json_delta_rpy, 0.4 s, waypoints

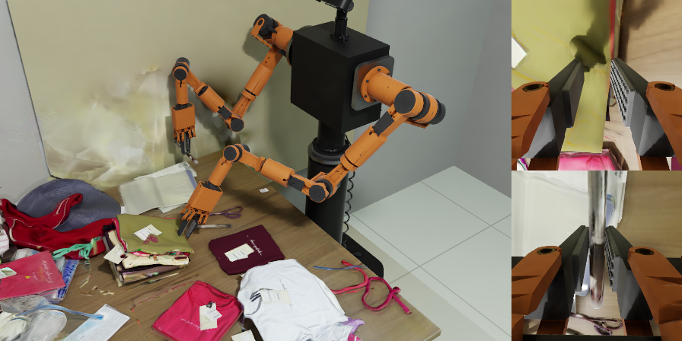R 390 -406 141, 1 0 -100, -100 -1 -1, 14. L 599 -32 80, 53 -11 -84, -83 16 -54, 24. Camera 1211 1300 1321, -46 -68 -56, -83 56 0

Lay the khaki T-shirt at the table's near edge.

{"right": {"position": {"x": 0.0, "y": -0.2, "z": 0.0}, "grip": 0.00}, "left": {"position": {"x": 1.2, "y": 1.9, "z": 20.3}, "rotation": {"roll": 0.4, "pitch": 0.0, "yaw": 0.0}, "grip": 0.00}}
